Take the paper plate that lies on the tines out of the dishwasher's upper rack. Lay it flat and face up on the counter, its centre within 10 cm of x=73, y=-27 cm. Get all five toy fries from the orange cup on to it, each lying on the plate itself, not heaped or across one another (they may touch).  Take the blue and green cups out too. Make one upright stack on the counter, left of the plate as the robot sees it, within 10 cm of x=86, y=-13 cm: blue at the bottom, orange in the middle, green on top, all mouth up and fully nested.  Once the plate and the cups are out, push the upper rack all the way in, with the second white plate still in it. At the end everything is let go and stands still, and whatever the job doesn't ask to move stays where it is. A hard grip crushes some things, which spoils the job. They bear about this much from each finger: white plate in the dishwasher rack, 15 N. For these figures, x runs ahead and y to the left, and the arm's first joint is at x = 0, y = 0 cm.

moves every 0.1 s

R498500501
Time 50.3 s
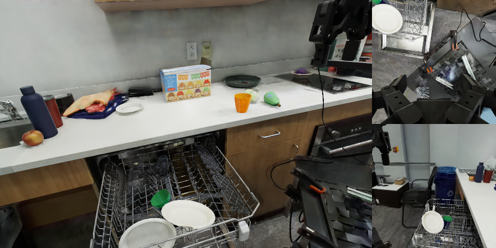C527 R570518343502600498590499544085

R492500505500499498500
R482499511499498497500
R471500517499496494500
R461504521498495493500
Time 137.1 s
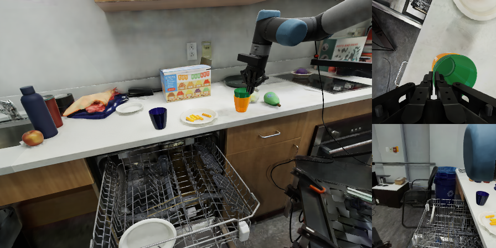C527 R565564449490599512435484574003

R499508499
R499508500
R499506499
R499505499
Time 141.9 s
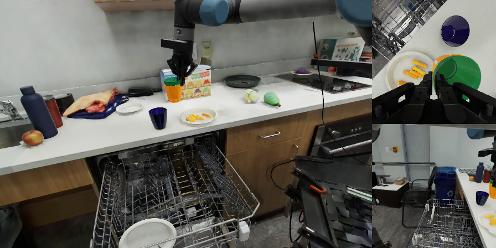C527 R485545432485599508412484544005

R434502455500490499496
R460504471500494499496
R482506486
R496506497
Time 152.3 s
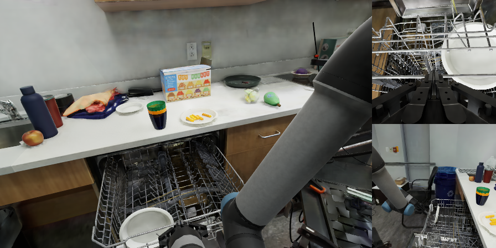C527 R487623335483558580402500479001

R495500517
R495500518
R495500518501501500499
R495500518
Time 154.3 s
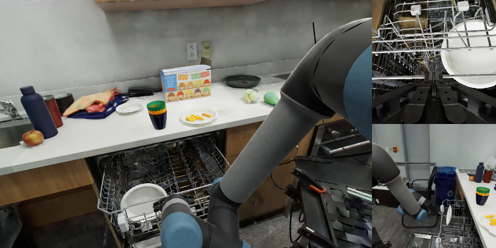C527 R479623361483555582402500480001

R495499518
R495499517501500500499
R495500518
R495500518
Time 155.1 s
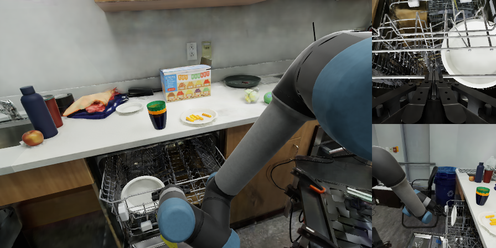C527 R475623372483553583402501479001

R495500518501500501499
R495500518
R495500518
R496500518501501500499
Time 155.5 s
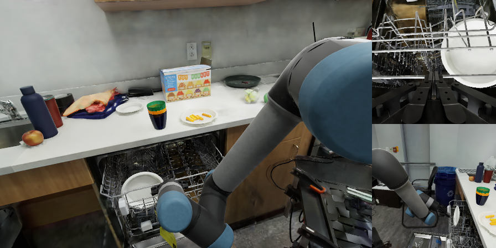C527 R474623377482553583402500479001

R496500518
R495500518
R497500513
R497500513
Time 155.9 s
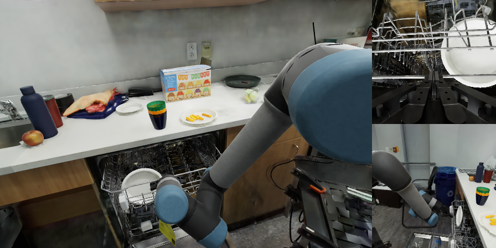C527 R472623382483552584402500480001

R497500514501500500499
R495500518
R495499518
R496500518
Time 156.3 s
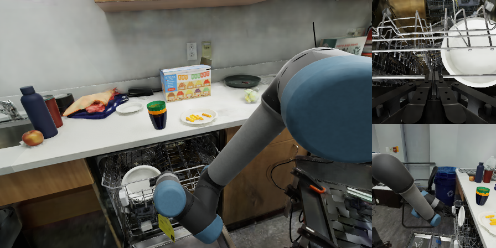C527 R471623388483551584402500480001

R496500518501500501499
R496500518
R495500518
R497500513
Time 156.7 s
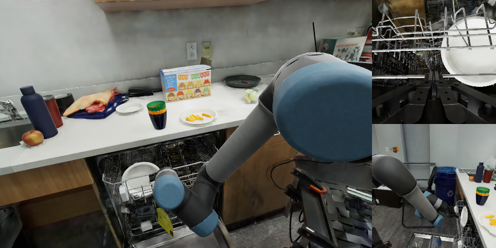C527 R469623393482550585402500479001

R497500513
R497500514501500500499
R495500518
R495500518
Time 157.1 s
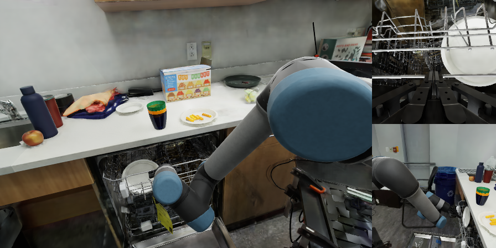C527 R468623398482550585402500479001

R496500517
R496500517501500500499
R496500518
R496501518
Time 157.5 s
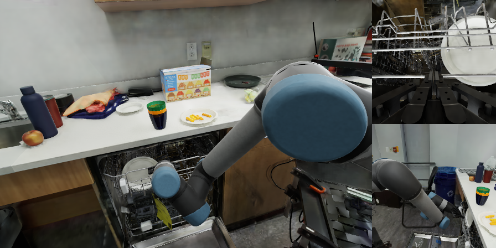C527 R466623404482549585402500479001

R497501513
R497500512
R497500512501500500499
R497501514
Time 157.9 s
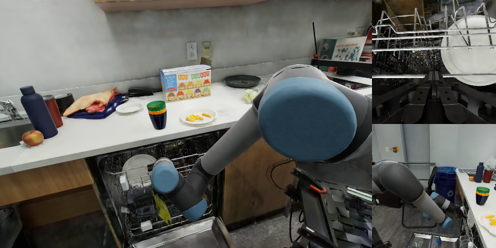C527 R465623408482548586402500479001

R498501512
R498501511
R498501510
R498501510
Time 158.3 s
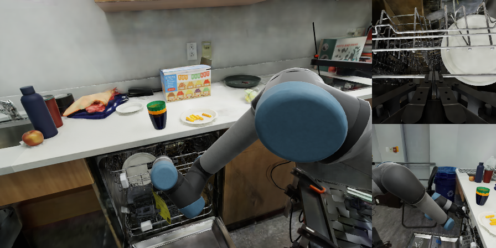C527 R464623411482548586402500479001

R499501509
R499501508501501500499
R499501507
R499501507
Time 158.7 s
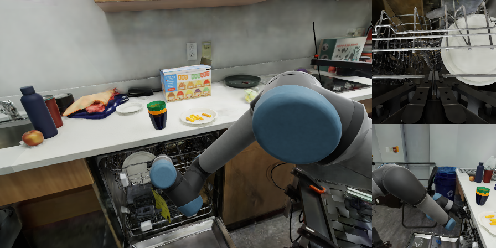C527 R463623413482547586402500480001

R500500506
R500500506
R500500505
R500500506
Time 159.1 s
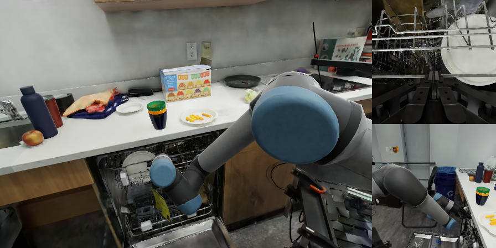C527 R462623414482547586402500480001

R500500505
R500500505
R500501505
R500501505
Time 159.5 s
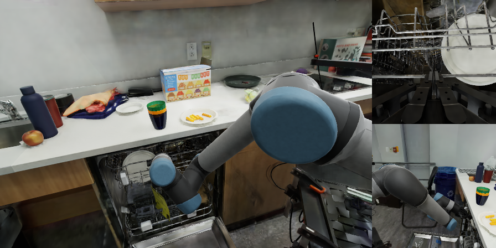C527 R462623416482547586402500480001

R500501505
R500500505
R500501505
R500501505
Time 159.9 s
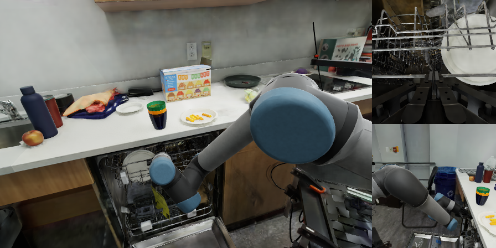C527 R462623417482547586402500480001

R500501505
R500501505
R500501504
R500501502
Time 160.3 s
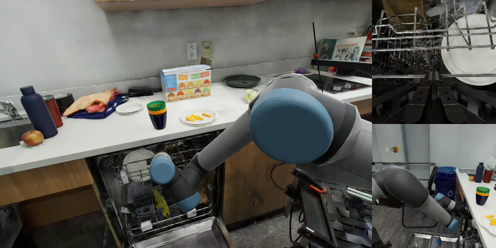C527 R462623417482547586402500480001

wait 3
R501500502
R500500502
R500500502
hold
R500500502
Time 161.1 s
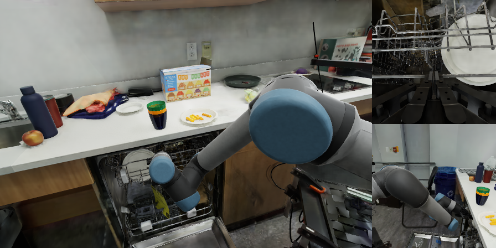C527 R462623418482547586402500480001

R500500502
R500500502
R500500502
hold
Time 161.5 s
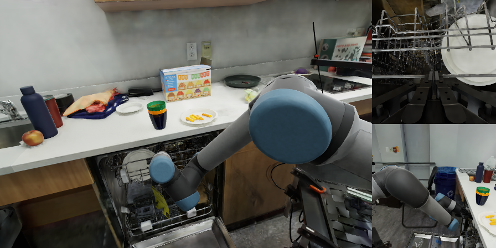C527 R461623418482547586402500480001

hold
hold
R500500501
hold
R500500502
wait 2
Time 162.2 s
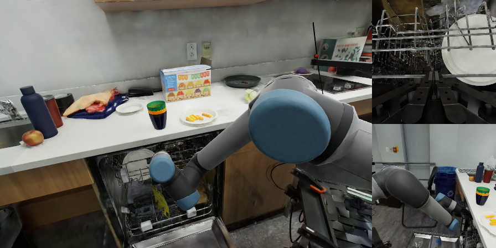C527 R461623419482547586402500480001

R499500501
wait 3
R500501500
R500501501
hold
R499500501
hold
hold
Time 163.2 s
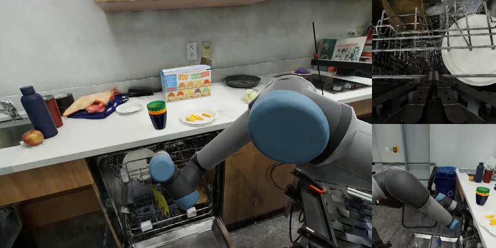C527 R461623420482547586402500480001

hold
R500500501
R499500501
hold
R500500500
hold
R498498501
R499497500
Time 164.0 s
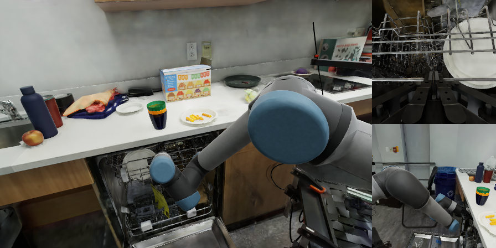C527 R462625419483548586402501480001

R497495501
R499494501
R497492502
R499493500
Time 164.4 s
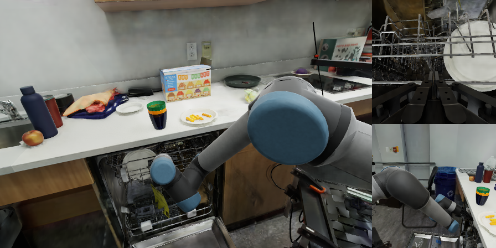C527 R462626419483548586402501480001

R497489502
R499493500
R496486501
R498492500
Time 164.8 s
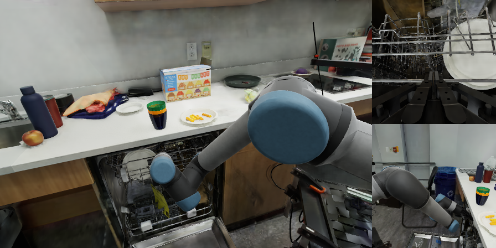C527 R462625419483548586402501480001

R498492500
R500489494
R502486488
R505482479500500500525
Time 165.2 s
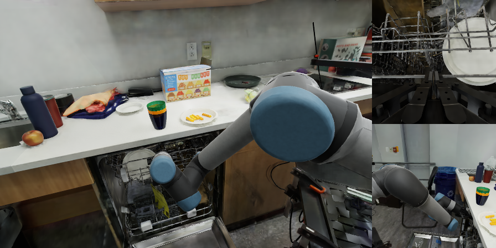C527 R463622417482548586402500480002

R506479475501500500525
R508477471501500500540
R509477471501500500540
R509476471500501500540
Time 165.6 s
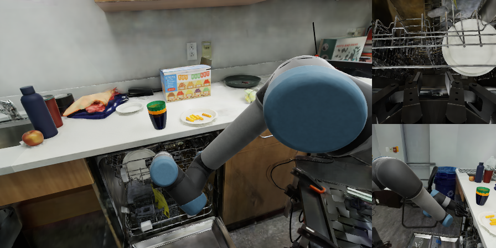C527 R465616407482547586402501480044

R509476471500501500540
R505483481500501500536
R503491491501500500524
R500497499501500500512
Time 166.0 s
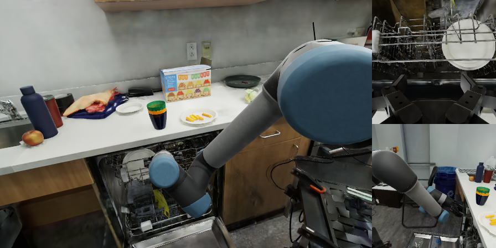C527 R467611401483547586402500480085

R501498499
hold
hold
hold
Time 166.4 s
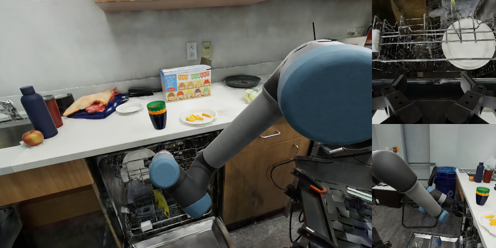C527 R467610401483547587402501480085

hold
hold
hold
hold
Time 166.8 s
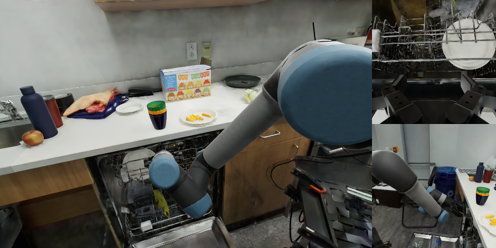C527 R467610401483547587402501480085

hold
hold
hold
hold
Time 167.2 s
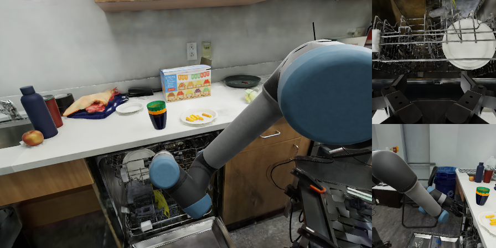C527 R467610401483547587402501480085

hold
hold
hold
hold
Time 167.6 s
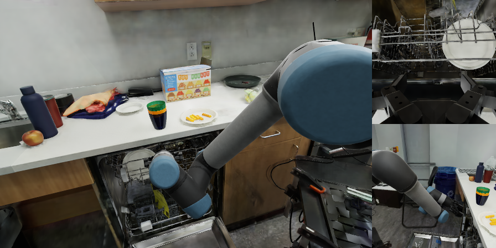C527 R467610401483547587402501480085

done
